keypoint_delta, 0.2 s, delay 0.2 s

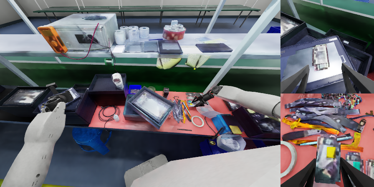R 498 723 449, -58 81 -9, -5 7 100, 45. L -542 487 376, -53 50 68, 81 8 58, 62. Base. Head -18 50. Camera 788, -1 78 63, 100 1 0

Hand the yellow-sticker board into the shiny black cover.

R481455499497499514496496488 L538499490545507506521503530 B500500500
